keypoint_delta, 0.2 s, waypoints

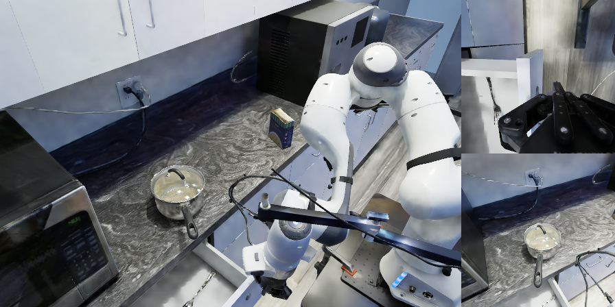R 97 853 462, -10 99 12, 75 16 -64, 0. Camera 798, 0 62 79, 100 0 0

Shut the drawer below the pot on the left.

R494499494482496505488500499
